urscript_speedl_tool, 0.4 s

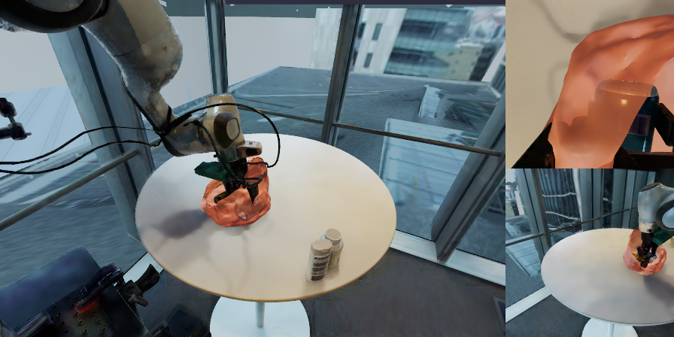R -31 516 589, 18 97 -18, -68 26 68, 58. Camera 548, -1 53 85, 100 1 0

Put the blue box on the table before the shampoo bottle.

speedl(in_tool([-0.001, 0.000, 0.000, 0.00, 0.00, -0.01]), a=5)
rq_move(205)
